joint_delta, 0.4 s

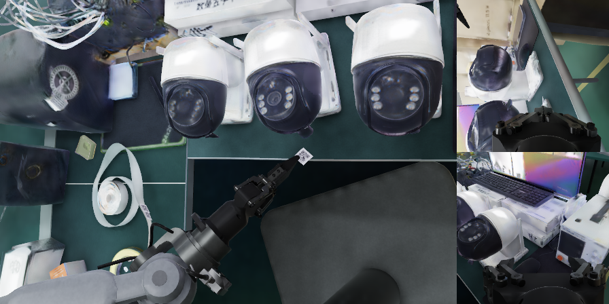R joints 83 -74 -87 116 3 -29 -78, 292 -448 190, 74 31 -60, 38 -92 -1, 89. L joints 10 -49 90 -107 37 29 -14, 314 -85 60, 44 -80 -40, -20 35 -92, 0. Camera 209 -290 693, 22 44 -87, -27 -83 -49

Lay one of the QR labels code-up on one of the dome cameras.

L555471454522536514517499
